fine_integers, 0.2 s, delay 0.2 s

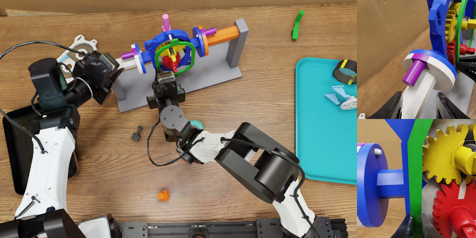R 427 106 168, 97 23 2, 23 -97 -1, 9. L 405 211 245, 73 -56 -38, -67 -68 -29, 31. Camera 30 42 908, 33 2 -94, -2 -100 -2
42690,10564,16823,-20740,-2277,-21108,883,40451,21057,24486,21807,-11555,16300,3113

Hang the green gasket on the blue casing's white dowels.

42608,10969,16559,-20867,-2514,-20838,0,40413,20820,24480,21761,-11584,16270,3196
